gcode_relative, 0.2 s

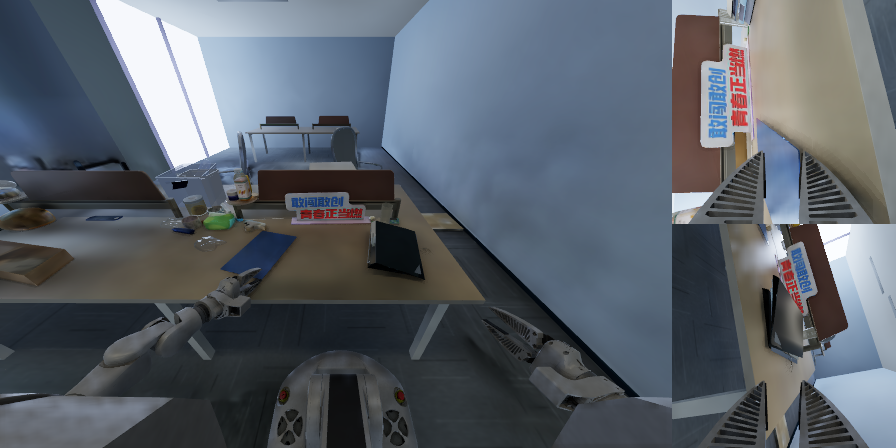R 197 -431 110, 94 23 -24, 29 -20 94, 39. L 418 348 33, 89 -29 -35, -34 10 -94, 42. Base. Camera -114 23 636, 84 0 -55, 0 -100 0

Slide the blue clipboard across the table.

T1 G91 G1 X0.0 Y0.0 Z0.0 A0.0 B0.0 C0.0 S39.5
T2 G91 G1 X4.9 Y-1.3 Z-0.3 A0.0 B-0.1 C0.1 S42.9
